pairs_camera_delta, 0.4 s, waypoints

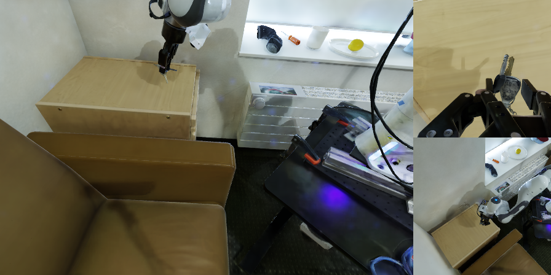R -152 -258 734, -37 59 72, -23 70 -68, 37. Camera 449, 7 -68 -73

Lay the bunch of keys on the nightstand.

position x=-54 y=+36 z=+30 rotation rx=+0.4 ry=+0.2 rz=+0.1 grip=-37
